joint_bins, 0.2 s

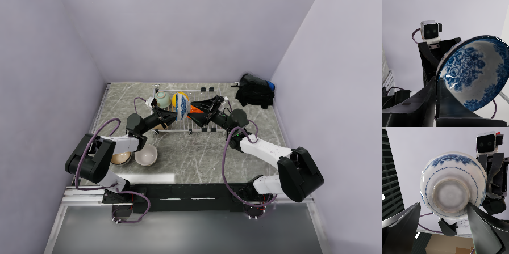R joints 29 79 38 52 -27 104, 289 -18 308, 53 83 16, -5 22 -97, 68. L joints -21 91 31 73 40 -103, 302 53 252, 48 -86 19, -2 20 98, 5. Camera -123 9 855, 51 -2 -86, -2 -100 2

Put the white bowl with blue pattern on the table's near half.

127 129 128 129 127 129 204 128 127 128 127 127 128 0
